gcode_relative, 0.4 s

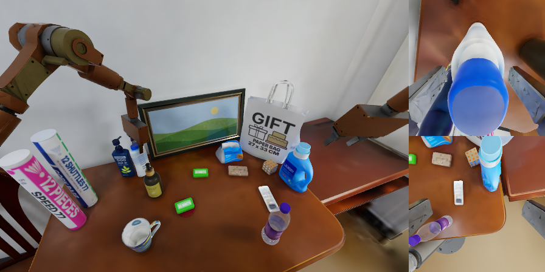R 496 -446 362, 31 16 -94, 13 -98 -13, 84. L 684 327 176, -10 10 -99, -69 -73 0, 56. Base. Camera 71 2 716, 79 0 -61, 0 -100 0

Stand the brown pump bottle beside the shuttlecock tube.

T1 G91 G1 X0.0 Y0.0 Z0.0 A0.0 B0.0 C0.0 S83.6
T2 G91 G1 X-1.6 Y-0.2 Z3.9 A0.1 B0.2 C-0.1 S64.6
